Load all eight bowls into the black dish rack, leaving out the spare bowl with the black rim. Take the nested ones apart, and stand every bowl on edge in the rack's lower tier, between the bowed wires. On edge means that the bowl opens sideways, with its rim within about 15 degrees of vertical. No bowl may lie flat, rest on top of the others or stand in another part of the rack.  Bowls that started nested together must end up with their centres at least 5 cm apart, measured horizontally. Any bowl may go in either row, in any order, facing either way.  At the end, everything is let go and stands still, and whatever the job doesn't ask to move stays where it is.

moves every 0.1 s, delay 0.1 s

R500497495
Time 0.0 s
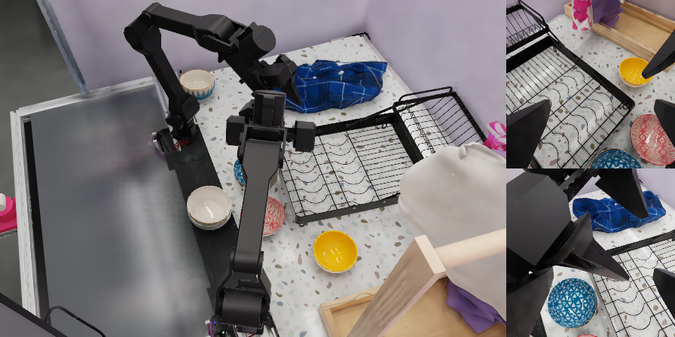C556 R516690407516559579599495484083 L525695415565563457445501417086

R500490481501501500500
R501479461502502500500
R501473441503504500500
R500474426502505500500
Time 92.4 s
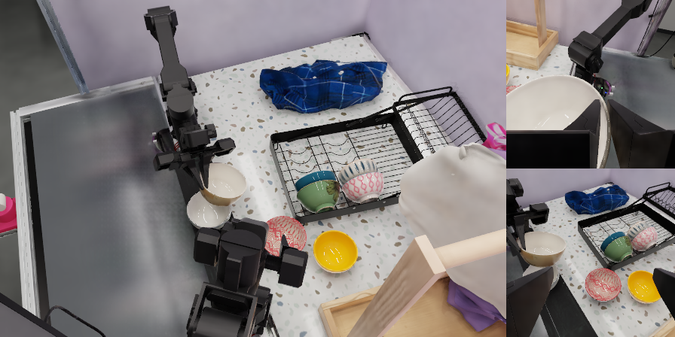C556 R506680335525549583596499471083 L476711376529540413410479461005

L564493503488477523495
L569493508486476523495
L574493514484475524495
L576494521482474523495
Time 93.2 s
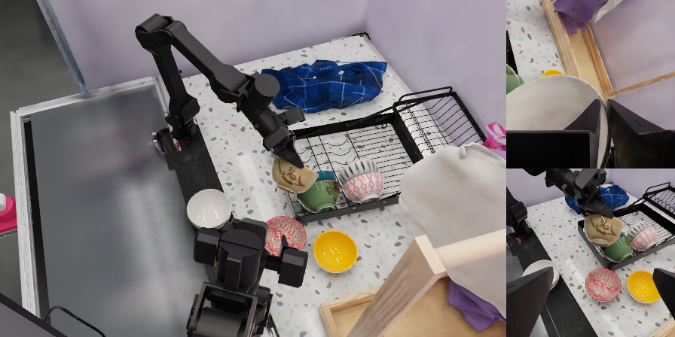C556 R506680335525549583596499471083 L534707389563536431485418444004

L568501559478476517495
L560501562478478515495
L553503564479479513496
L545503563480481511496
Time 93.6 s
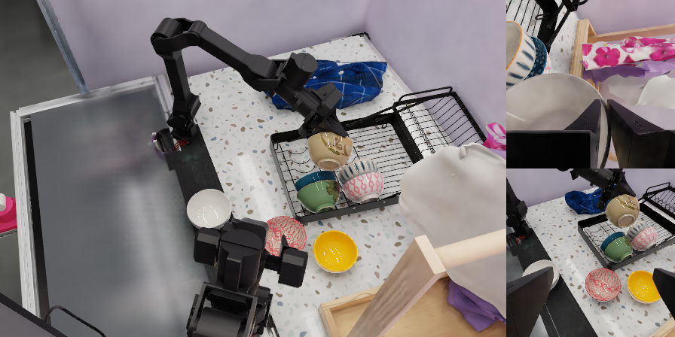C556 R506680335525549583596499471083 L561707412576533444521406472004

L537503559482484508496
L529504552485486507496
L521503544488489505496
L514501532491492503496
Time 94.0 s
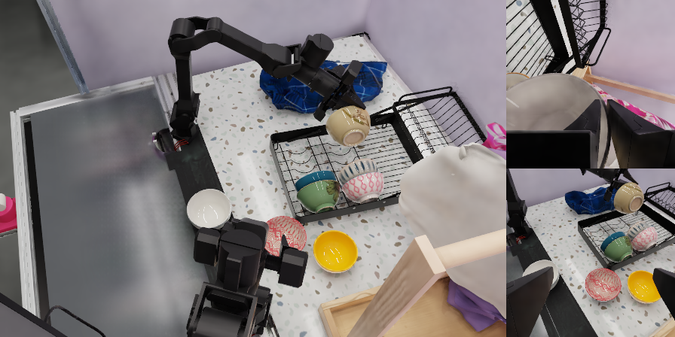C556 R506680335525549583596499471083 L576709435584531456535406501004

L508501519494496502496
L503499507
hold
hold
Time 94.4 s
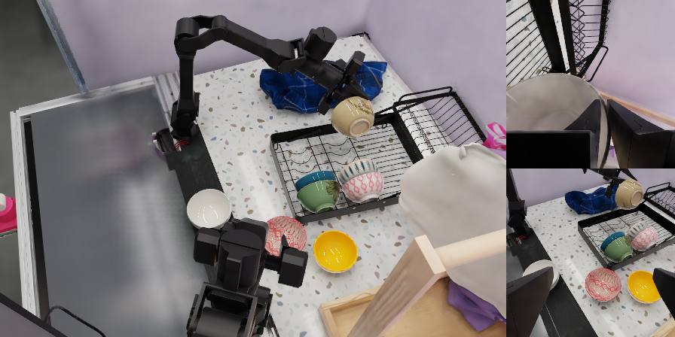C556 R506680335525549583596499471083 L579709441586531458537408509004

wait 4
L501506498
L501512497498500499496
L501516497
L501514499498499500496
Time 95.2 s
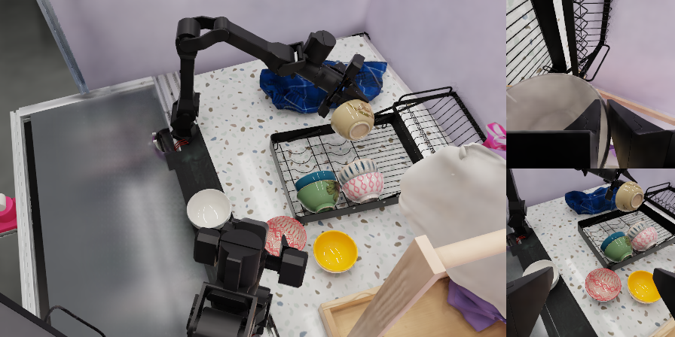C556 R506680335525549583596499471083 L579712440586529458537408510004

L501512498498499500496
L501514498497499499496
L501515497
L501514498498500500496
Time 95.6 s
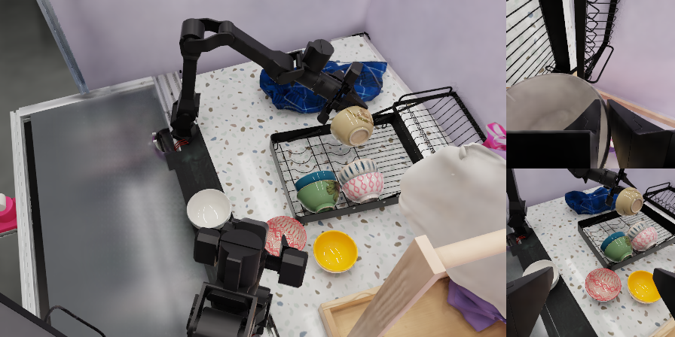C556 R506680335525549583596499471083 L580717440586527458536408514004

L502513497
L502513496
L502515496499499500496
L501512496
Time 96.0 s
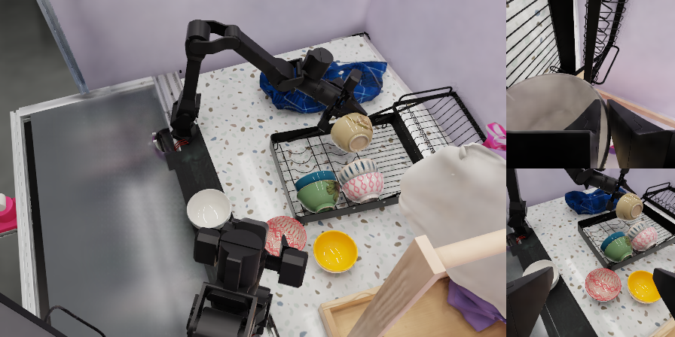C556 R506680335525549583596499471083 L580722438586526457536408515004

L501512496
L502513495
L502515495
L501513496
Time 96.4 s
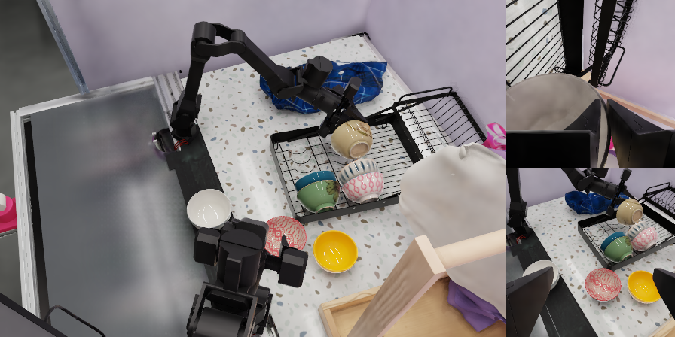C556 R506680335525549583596499471083 L581727436587526458535408516004

L501511497497500499496
L501510498494500498496
L500510499494500498496
L500509499493500497496
